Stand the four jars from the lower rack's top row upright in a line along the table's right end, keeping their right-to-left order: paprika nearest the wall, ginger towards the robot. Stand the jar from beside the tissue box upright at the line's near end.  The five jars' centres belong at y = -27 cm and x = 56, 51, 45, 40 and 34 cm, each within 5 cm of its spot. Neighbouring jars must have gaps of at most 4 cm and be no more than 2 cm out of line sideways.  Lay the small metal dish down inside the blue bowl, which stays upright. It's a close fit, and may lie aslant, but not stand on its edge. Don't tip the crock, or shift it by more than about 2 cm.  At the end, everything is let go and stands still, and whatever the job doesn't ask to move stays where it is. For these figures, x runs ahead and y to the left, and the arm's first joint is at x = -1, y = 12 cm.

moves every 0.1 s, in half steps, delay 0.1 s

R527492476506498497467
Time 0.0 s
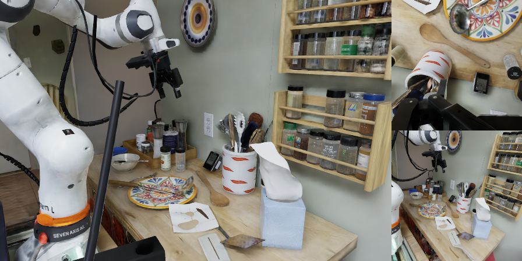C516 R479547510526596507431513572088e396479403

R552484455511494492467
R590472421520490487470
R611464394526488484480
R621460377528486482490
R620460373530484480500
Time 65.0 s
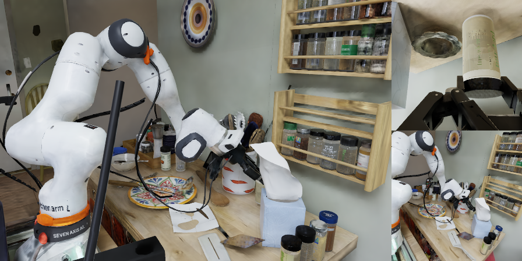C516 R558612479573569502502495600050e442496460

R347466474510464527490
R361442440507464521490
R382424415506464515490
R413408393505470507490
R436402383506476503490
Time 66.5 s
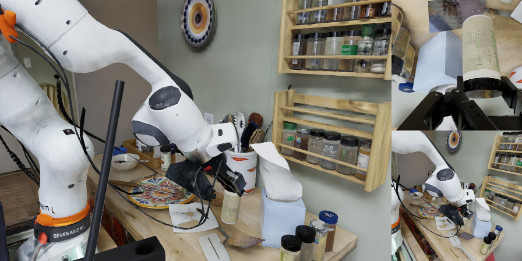C516 R527596421545579542433499574050e406482382

R569514339503466492490e565506469
R591502333509482489490e578510465
R604508339510496487490
R609514348512506486490
R592548391507508491490
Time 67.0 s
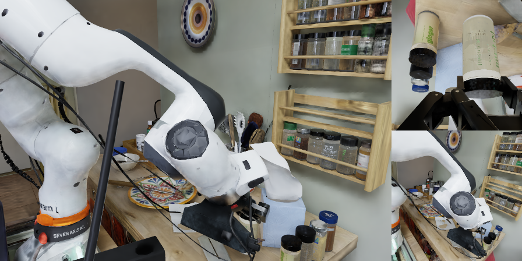C516 R536600395543571556421499562050e414488371

R575572427503508494490
R557574458501508496490
R548566469499510496490
R546546468497510494490
R543530460497512494490
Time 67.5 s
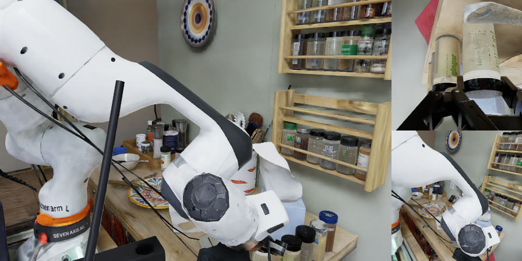C516 R541616392542569559420496560050e425495361

R544510454495512495490
R537506447493512495490
R531506445492512497490e505512489
R527506446490512497490
R527506446490512497490
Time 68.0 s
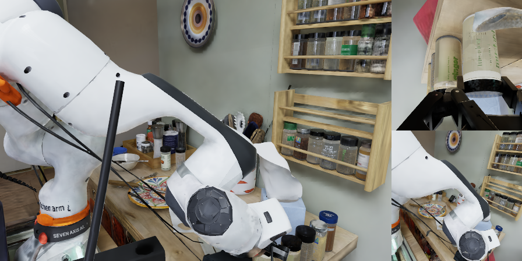C516 R543616393543566561421496561050e427498357

R525506446488512498490
R525506446488512498490
R525506446488510498490
R525506446488510498490
R525504446488510498514
R525504446488510498510
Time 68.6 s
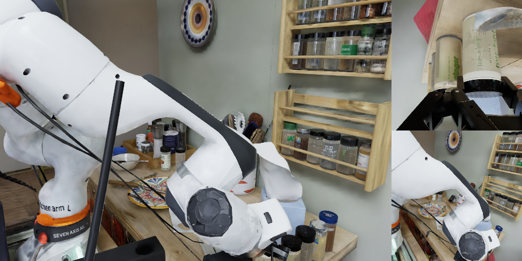C516 R543616393543566561421496561050e427499357

R525502446488510498510
R525500448490510497500
R518468453492510499500
R510440452494508499500
R498416472491514505500
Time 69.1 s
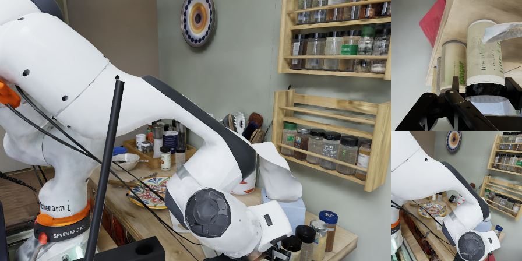C516 R544616390545567559422499562060e425497359

R483404494486522516500
R467418529481528527500
R453444557477534537500
R443476572475542542500
R439496575475550542500
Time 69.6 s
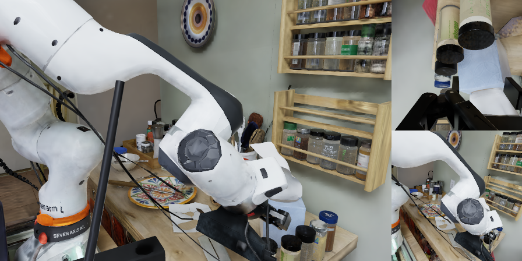C516 R543596399547572550430496571060e416487373

R437510573477558537500
R439512571482562533500
R439512569485566524500
R439510569487570520500
R439512571488570516500
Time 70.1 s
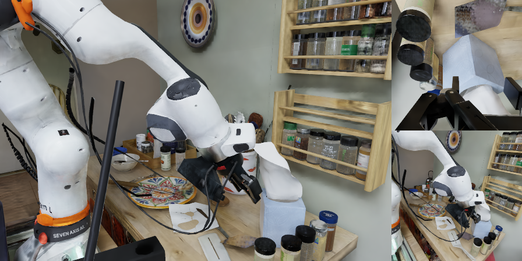C516 R534592418547584527457495590060e409478397

R437512575490572515500
R444520592489572510500e447506666
R450526608489572506500e448520682
R468542621486564500500e478524683
R483558631485556496500e501532688
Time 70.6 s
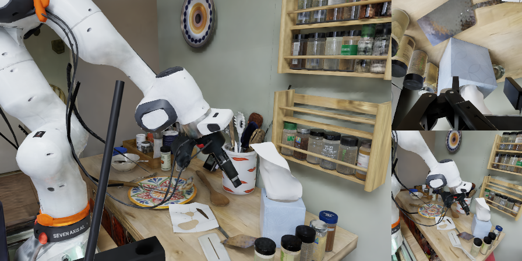C516 R528591435550586507486500599060e401478420

R504574633485544492500e532536683
R522586634484532488500e556544680
R542592632486520488500e579550673
R558598632488512485500e595558667
R573600625490506487500e606566659
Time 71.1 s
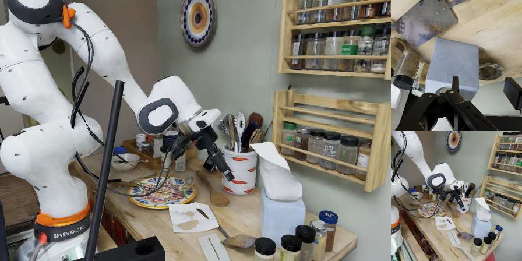C516 R529597452556582491499512599060e403484444

R585600620490502487500e611576651
R597598606492498489500e615582638
R605592591492498489500e615588622
R612582572492496489500e612588602
R617568557494496489500
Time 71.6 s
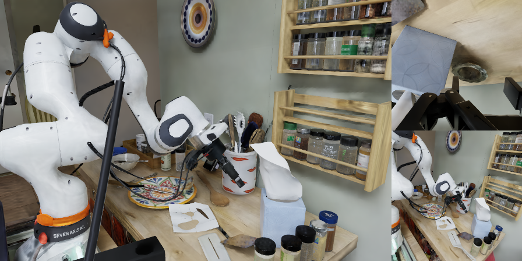C516 R542613466562577486495522597060e418495465

R617556547497496490500
R617550547499494490500
R611540548503494490500
R605532547505494489500
R579516546507496491500
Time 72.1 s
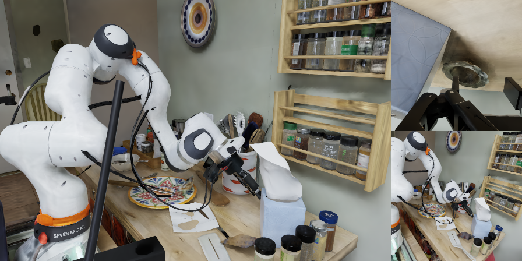C516 R559625468564575482489532594060e433507475

R554502545511500492500
R537490548513500492500
R527484549515502492500
R524482547515502494500
R524482543517502494500
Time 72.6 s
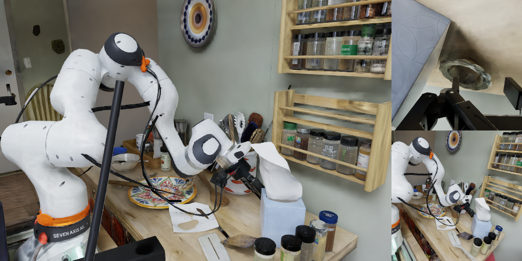C516 R563627469565574482488533594060e438512478

R519486536515502494500
R513490522512502496500
R505494509506502499500
R501498504
hold
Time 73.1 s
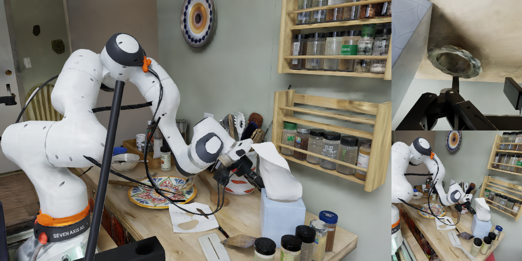C516 R566625473567573486490528596060e439512477

R496500501
R496500499
R496498499
R496498499
R496500499
R496500497
R496502497
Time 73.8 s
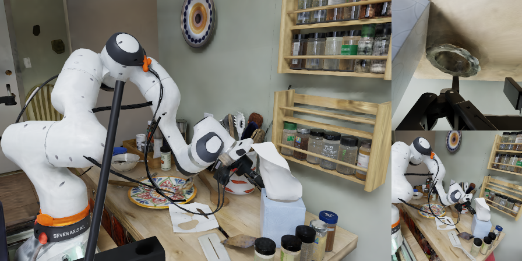C516 R566625474567573486490527596060e439512477

R495502495
R496502497
R497502496
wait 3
R512514496500500500472
R526526495500500500472
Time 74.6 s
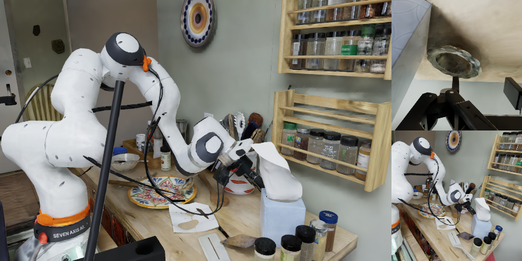C516 R565625473567573486490527596057e440512477

R535536493500500500475
R548536496500498498485
R552532497497498496495
R550532499497496494500
R547532502497496492500
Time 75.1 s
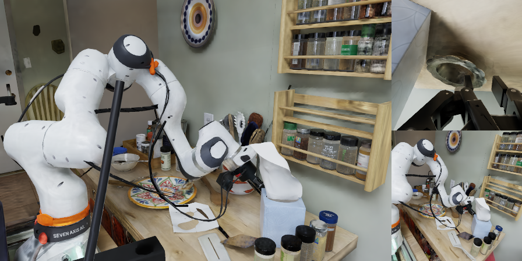C516 R569631471564575486491526596032e446513476

R545532504497496492500
R537524507497496492500
R531516508499496492500
R525510509499496492500
R521508509499496494500
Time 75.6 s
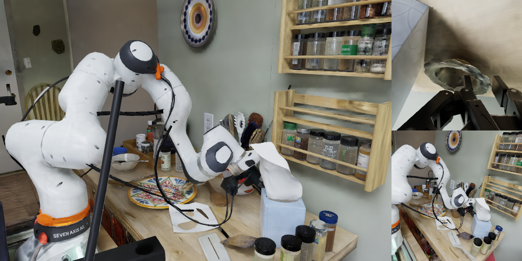C516 R572634470564575485491527596032e449517476

R521506509499496494500
R519506510499496494500
R519506506499498494500
R512506502
R508504501
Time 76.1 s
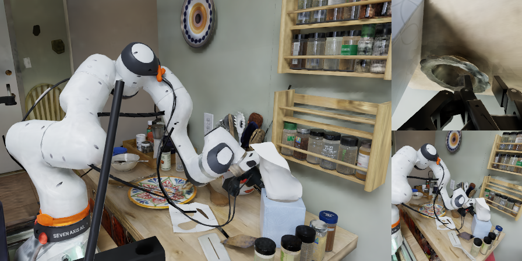C516 R574635471566574486489528595032e450519477

hold
hold
R498496500
R498494500
R498494498
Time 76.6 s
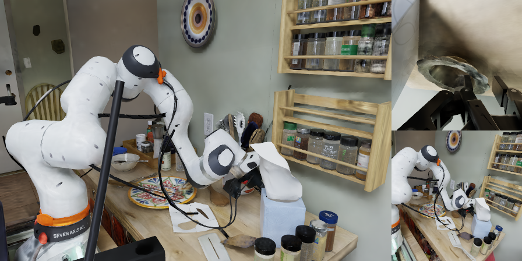C516 R575635471567573486490528595032e450520478

R498496498
R498496498
R498496498
R498496498
R496496499
R496496501
R496498501
R496498501
R496498501
R494500501
R494500499
R496500499
R496500497
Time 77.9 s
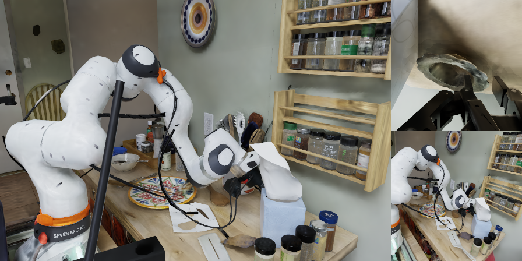C516 R575635472567573486490527596032e450520478

R497500496
R497500496
hold
hold
hold
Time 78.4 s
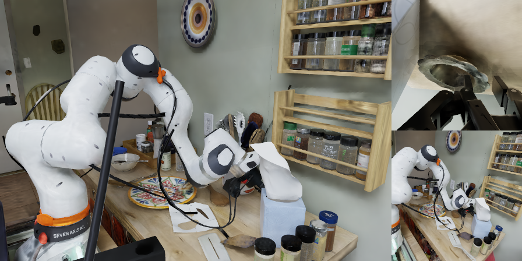C516 R575635471567573486490527596032e450520478

hold
R500500500500500500468
R500500498500500500468
R500500498500500500471
R500500500500500500481
R500500500500500500482
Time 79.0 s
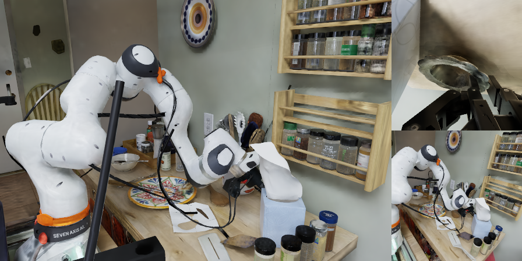C516 R575635471567573486490527596019e449519478

R500500500500500500482
R497482508498496500490
R492464515498492500490
R465450525492478497490
R437446529485464496490
R410444536481452496490
R390446539478446499490
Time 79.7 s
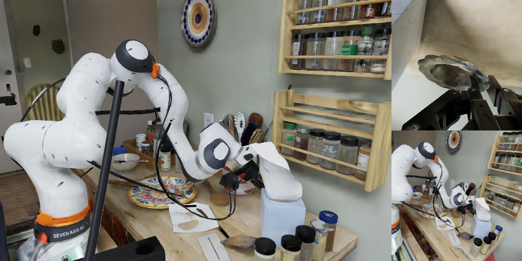C516 R569627476570571490478534591019e442514477

R373444545474448505490
R362440553473452512490
R353440562476462517490
R347444567477474525490
R342452567485484526490
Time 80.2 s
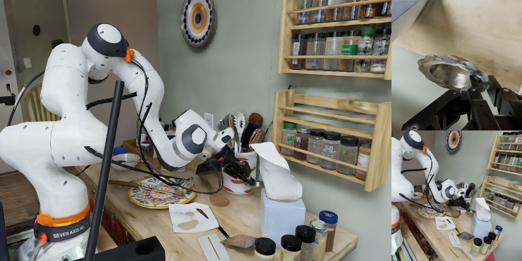C516 R546616486568573496454547575019e422502472

R340458570494490527490
R338466568501494524490
R337472566507498521490
R337474566513502519490
R338474568517506518490
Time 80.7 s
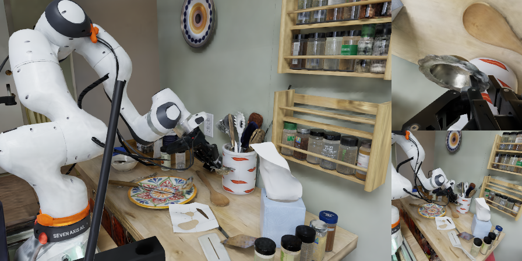C516 R515608501556583499443540572018e402489455

R340472572518506514490
R344470573518504512490
R349470579519500506490
R356470582518494502490
R360470587520488497490
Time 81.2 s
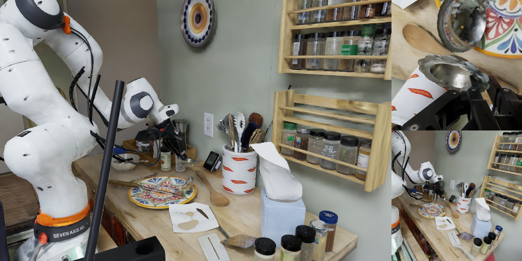C516 R483605517546588510437525574018e390485440

R367470590519484493490
R373470595520476487490
R377470605522470483490
R378472613525466478490
R377474619525464478490
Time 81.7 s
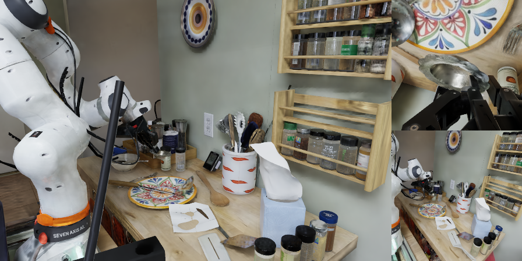C516 R454603535543586528424518562018e383486433

R379476621526466480490
R379478623524468483490
R385486624522474485490
R388492626521478489490
R390502628519482491490
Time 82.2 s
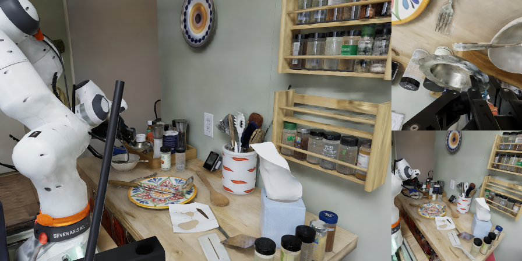C516 R427602554538579548412515545018e376490435

R390508628520486495490
R392516625518490500490
R394522625517494504490
R394528625515498506490
R394532625513500508490
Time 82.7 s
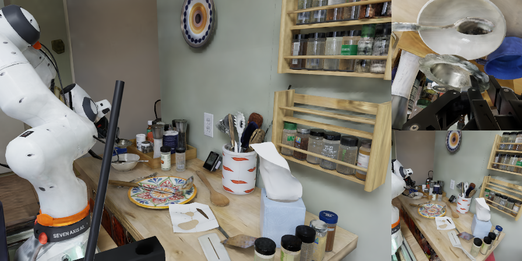C516 R404605572530577556408509537018e371497443

R410532611511500507490
R426532597509502505490
R457524572506504501490
R481518553506504499490
R495512537506506499490
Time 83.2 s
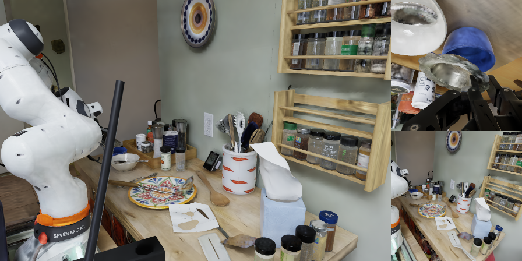C516 R390609584525577559407504535018e369503450

R500510530504506499490
R499508526504504499490
R497506527
R499506522
R500506516
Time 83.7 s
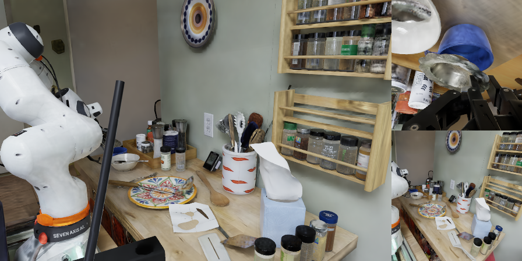C516 R390609587526576560407503537018e368505452

R499504510
R499500504
hold
R500496498
R501496496
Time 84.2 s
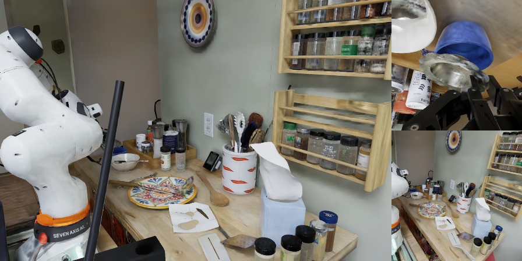C516 R390610588527575560407503538018e367507453

R501496496
R501496496
R501496496
R501496496
R501496496
R501496496
R501498496
R501498496
R501500494
R501502494
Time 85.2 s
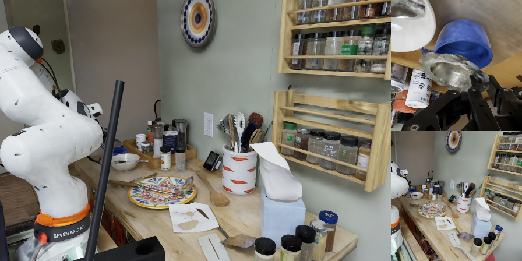C516 R390609589527575560407503538018e367507453

R501502494
R501502496
hold
hold
hold
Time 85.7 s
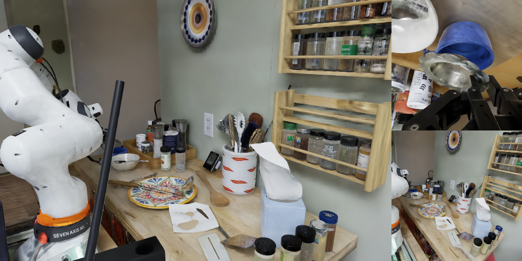C516 R390610588527575560407503538018e368507455

hold
R499502526500500502490
R499504555501498506490
R501510581501498508490
R503514598501498510490
R505528584501498508490
R503542566
R498552543
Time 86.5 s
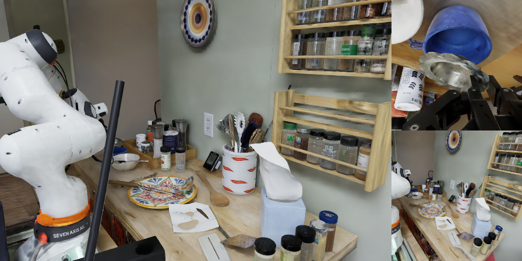C516 R392612598522577560407498537018e373509462

R494558529
R491554523
R493546523
R495538525506500501490
R497534527508500501490
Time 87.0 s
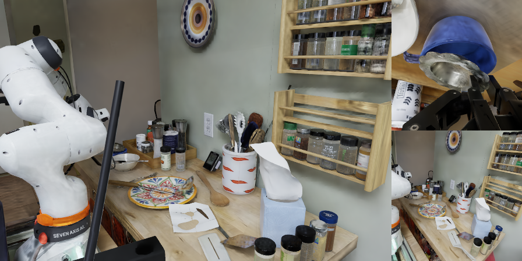C516 R392619599522578558407500536018e374512466

R497526527508502503490
R497520525506502503490
R495520523506502503490
R493520523506502503490
R493520521506502503490
R493520521506502503490
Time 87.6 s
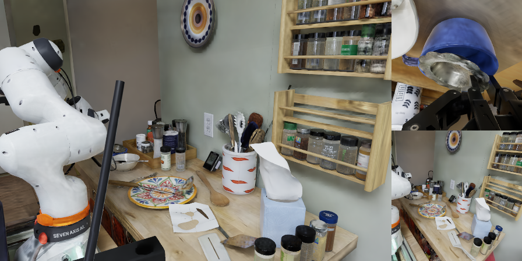C516 R392620599522577560407499536018e374514467

R494520519
R496520513
R497518506
R496516503
R496516501
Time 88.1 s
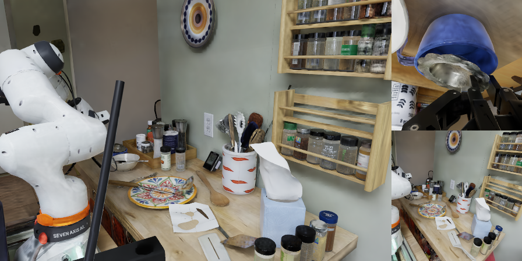C516 R392621602522576561407498536018e373515468

R496516499
R496516499
R496514499498502502514
R496514499498502502510
R496514499498502502510
R500506500
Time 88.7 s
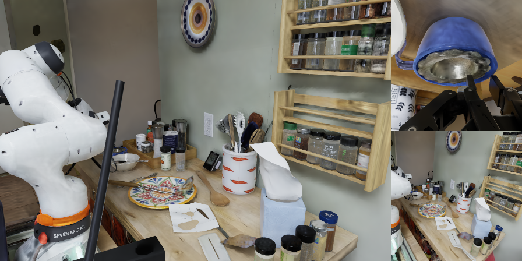C516 R391623601522577561407498536028e373516468

R502476502
R504450499
R501426478
R496406454
R485396417
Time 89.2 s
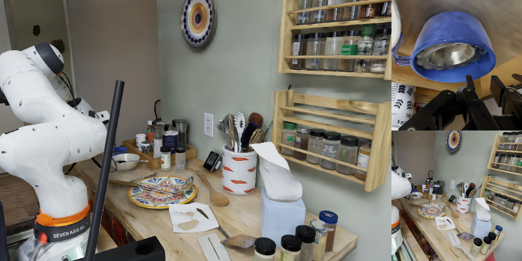C516 R391617604522574563407496537028e373514466

R479398384494500499500
R481416371490500501500
R485434373490502503500
R499466399488502504500
R512490426488502504500
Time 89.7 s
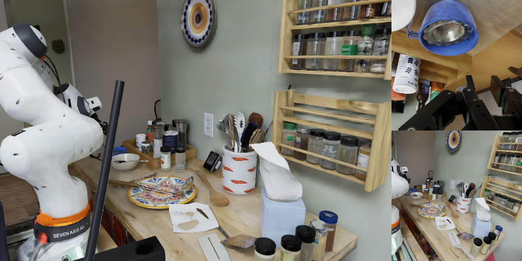C516 R385600591522573565407496536028e369504453

R519506447488502502500
R523510459490502499500
R519508463490502499500
R516508466492500499500
R510506470492500499500
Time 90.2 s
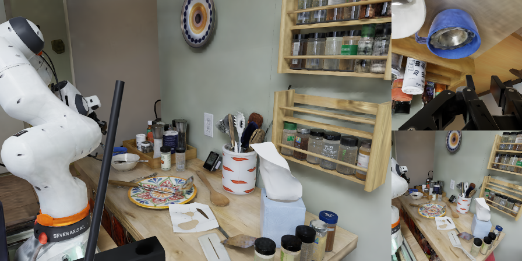C516 R387600588522575563407497537028e370501449

R505502477
R500500486
R499498494
hold
hold
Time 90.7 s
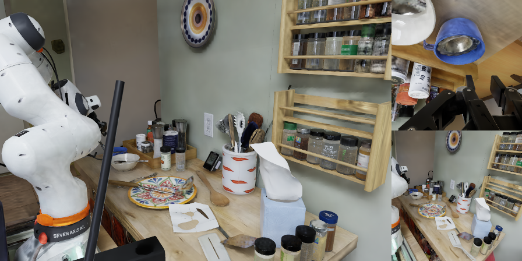C516 R387600584522577560407498537028e372498447

R501502506
R501502506
R501502506
R501502506
R501502506
R501502506
R501502506
R501502506
R501502506
R501500506
R499498506
R499498506
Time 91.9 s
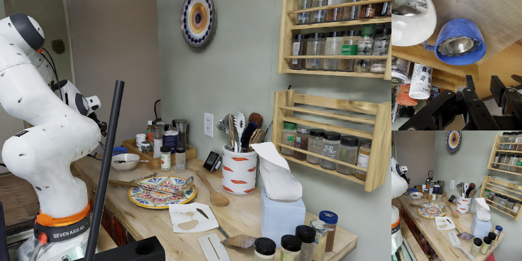C516 R388601584522576560407498537028e371499447

R499498504
hold
hold
hold
hold
R528500470492510501536
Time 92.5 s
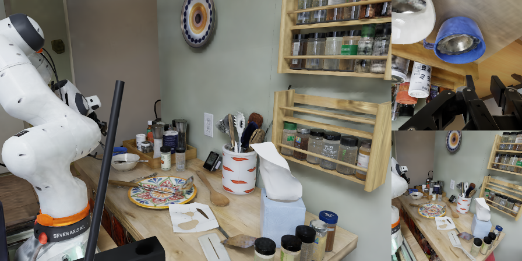C516 R388600585523576561407498537028e371499447

R557500442484520500536
R594496403474532499533
R614494370466540501523
R619498347462544505514
R619502335461546511505
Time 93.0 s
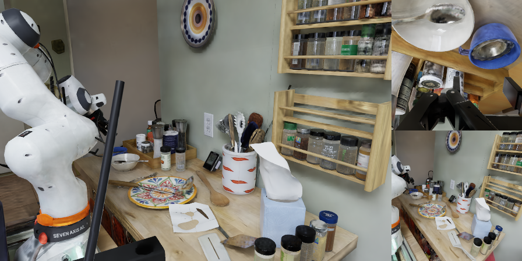C516 R405599573536582544417507555064e372495442

R618510327462546517500
R618516323462546521500
R613522322465546527500
R607528320468544531500
R601534319472544536500
